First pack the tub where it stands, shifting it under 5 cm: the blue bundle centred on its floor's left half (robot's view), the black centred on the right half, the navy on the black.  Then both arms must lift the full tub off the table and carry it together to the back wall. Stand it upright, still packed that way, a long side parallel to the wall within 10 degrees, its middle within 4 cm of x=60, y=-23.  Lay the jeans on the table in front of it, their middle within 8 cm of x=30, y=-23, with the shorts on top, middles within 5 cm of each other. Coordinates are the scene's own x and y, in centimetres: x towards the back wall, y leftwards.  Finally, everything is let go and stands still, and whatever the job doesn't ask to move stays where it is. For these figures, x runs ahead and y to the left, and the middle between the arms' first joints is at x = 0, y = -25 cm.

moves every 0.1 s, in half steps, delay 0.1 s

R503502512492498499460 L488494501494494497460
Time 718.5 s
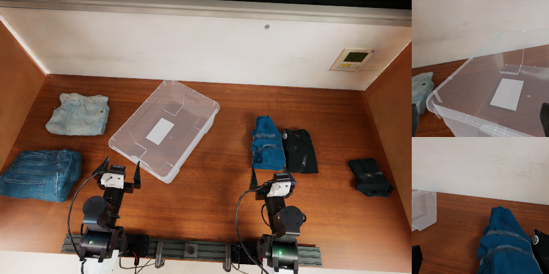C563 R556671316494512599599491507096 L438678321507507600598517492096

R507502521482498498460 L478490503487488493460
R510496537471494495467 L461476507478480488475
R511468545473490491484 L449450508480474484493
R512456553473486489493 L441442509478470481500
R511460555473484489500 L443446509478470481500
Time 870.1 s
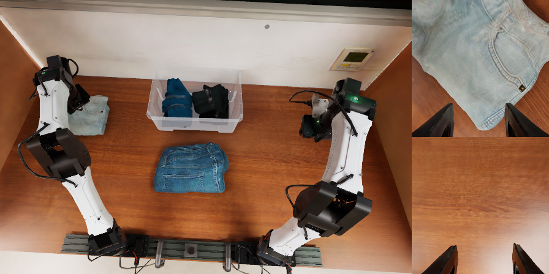C563 R591666343499598520600502498041 L381688380469592523567504575041

L480494515
L479496513
L483494510
L489494507
L493494507
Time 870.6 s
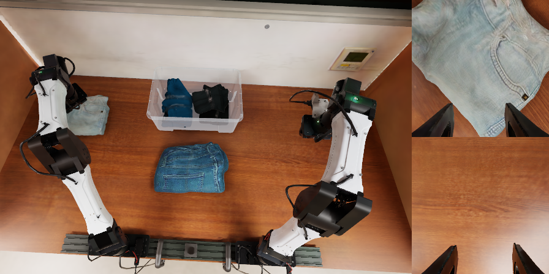C563 R591666343499598520600502498041 L378688381469592523567504574041

L495494507
L495494507
L497496504
L498498502
hold
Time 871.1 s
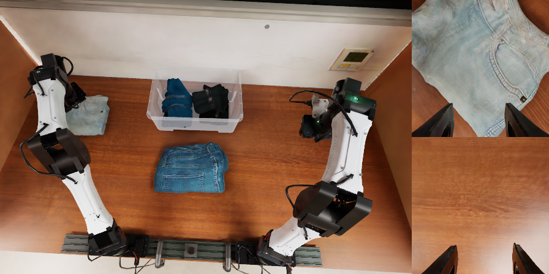C563 R591666343499598520600502498041 L378687382470592524567502574041

hold
hold
hold
L496528500498500496500
L494556499493502491500
L492586497486502488500
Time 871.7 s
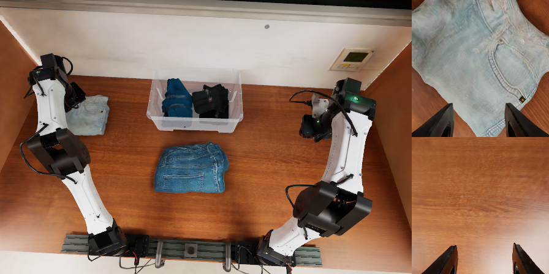C563 R591666343499598520600502498041 L377689382471593525567501574041

L493604495482504484500
L496598498486504484500
L500580500491504489500
L500566502497504492500
L501556506
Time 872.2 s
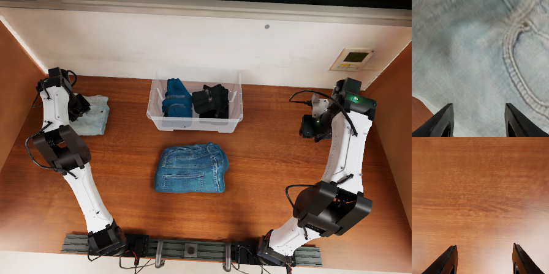C563 R591666343499598520600502498041 L375707382479596518568501573041

L506560497495502495500
L505548493494500497500
L507536491494500497500
L507522491494500497500
L505522489494500497500
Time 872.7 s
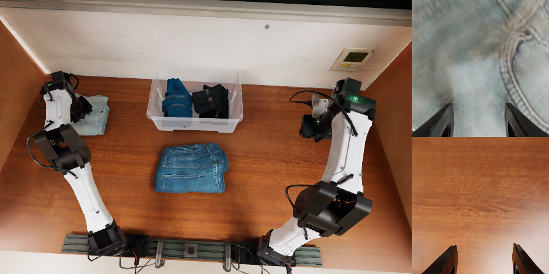C563 R591666343499598520600502498041 L375712383480596518569501573041

L505522491494500497500
L505522491
L505520491496500498460
L505518491496500498460
L507522489494500497482
L506520485492500499491
L505518487494500499491
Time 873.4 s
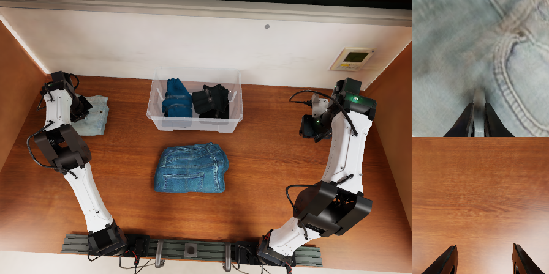C563 R591666343499598520600502498041 L375713384480596519569500573009

L503518490494500499491
L505516489494500499491
L503514490
L503492492
L501468494
L500436500500498502491
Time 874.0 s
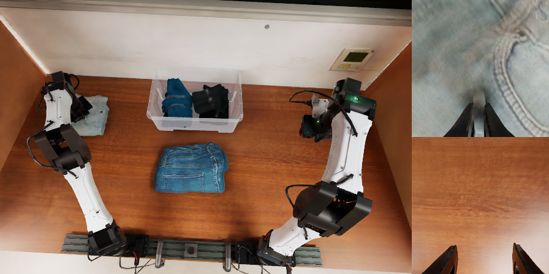C563 R591666343499598520600502498041 L376712382482597515569502572009

L493408513513498507491
L496370517524500511491
L498338516532500514491
L498344516530500515491
L510322503530498513491
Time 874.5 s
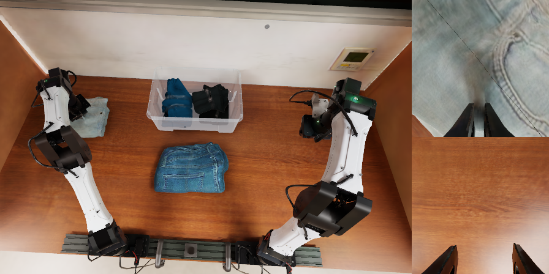C563 R591666343499598520600502498041 L376704381481597516569501572009

L511350505525498511491
L518328502528498513491
L511344509528498513491
L506356517530498515491
L516332514538500518491
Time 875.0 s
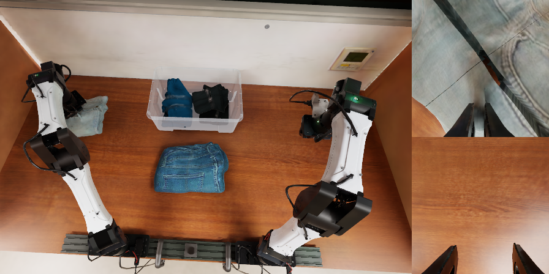C563 R591666343499598520600502498041 L378695377482597514569502573009

L517344510534500516491
L515354508532498514491
L524344499534498514491
L527348491532498514491
L524356495530498515491
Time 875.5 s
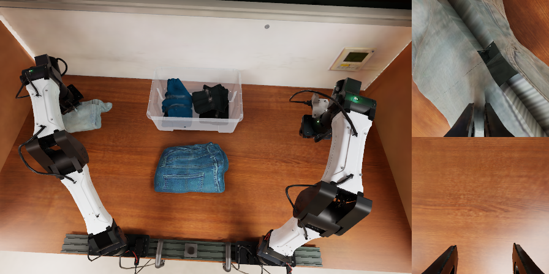C563 R591666343499598520600502498041 L381685375480596519569500572009

L522348501534498516491
L512368503530496515491
L508380501528496513491
L506388503528498513491
L505388507530498513491
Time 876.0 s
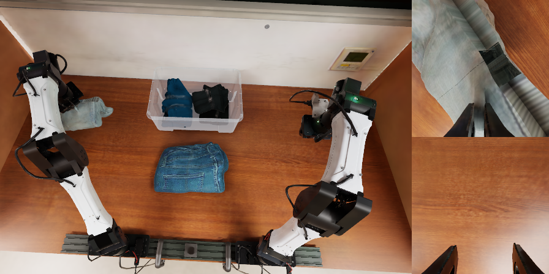C563 R591666343499598520600502498041 L383680374479595522569499572009

L505390507528498513491
L505390507528498513491
L503398508526498513491
L501412506524500511491
L498434504517500508491
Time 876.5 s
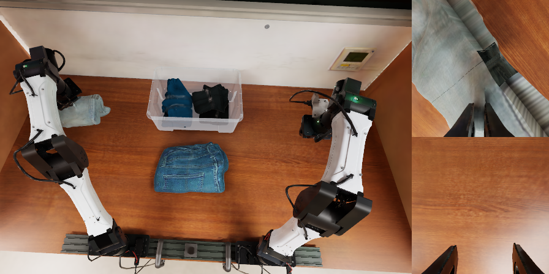C563 R591666343499598520600502498041 L384670375475592529569495573009

L500466500509500505491
hold
L500514498
L498516498
L498516498
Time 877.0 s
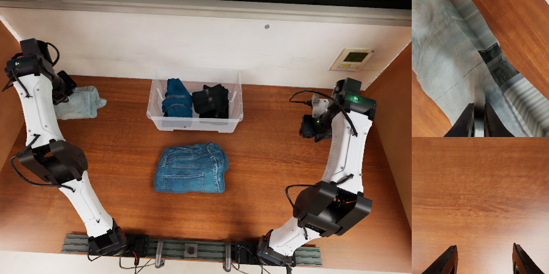C563 R591666343499598520600502498041 L384664376472590535569493572009

L500516498
L500514498
L500510500
L500506502
L500506502
